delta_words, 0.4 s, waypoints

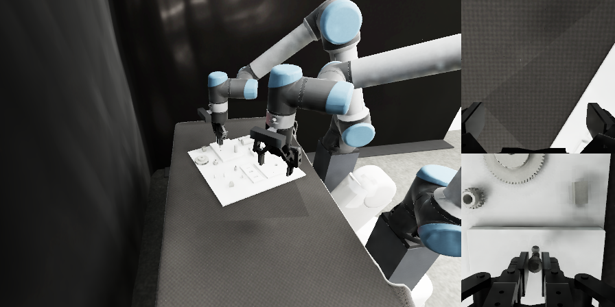R -53 622 988, 0 100 0, -45 0 89, 12. L 131 488 617, 0 100 0, -81 0 59, 85. Camera 696, 0 57 82, 100 1 0

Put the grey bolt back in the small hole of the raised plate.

R right 2 down 5 tipnear 1 tipleft 1 close 11 L right 0 open 1
